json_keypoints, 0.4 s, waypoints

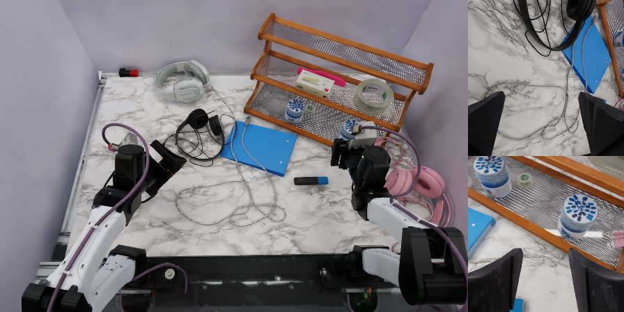R 352 -299 130, 97 3 -26, 6 -99 8, 54. L 269 214 139, 77 -23 -60, 31 -69 66, 89. Camera -160 37 961, 50 0 -87, 0 -100 0
{"right": {"points": [235.8, -302.6, 160.8, 349.5, -261.7, 126.8, 353.7, -335.5, 132.9]}, "left": {"points": [177.6, 241.8, 211.0, 286.5, 176.7, 174.9, 252.5, 251.7, 102.9]}}

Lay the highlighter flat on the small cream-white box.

{"right": {"points": [224.3, -315.9, 156.0, 307.9, -235.2, 108.6, 342.2, -300.0, 115.8]}, "left": {"points": [177.8, 241.9, 211.2, 286.7, 177.0, 175.1, 252.8, 252.0, 103.1]}}
